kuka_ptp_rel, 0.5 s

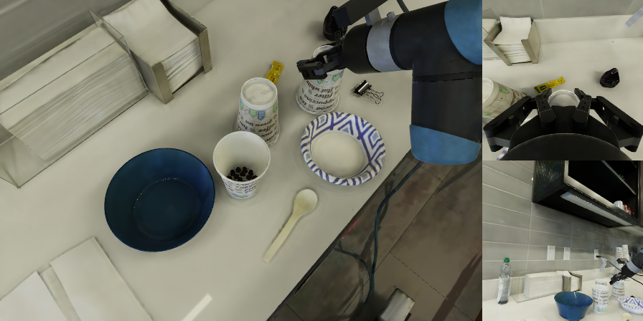R joints -214 -72 119 -176 -67 -25, 647 -154 93, 71 1 -71, 0 -100 -1, 53. Camera 391 230 548, 35 -28 -89, -64 -77 -2

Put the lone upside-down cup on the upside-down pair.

PTP_REL {A1 0.09, A2 -8.17, A3 -5.87, A4 14.02, A5 -0.06, A6 0.08}
GRIP(52.9)
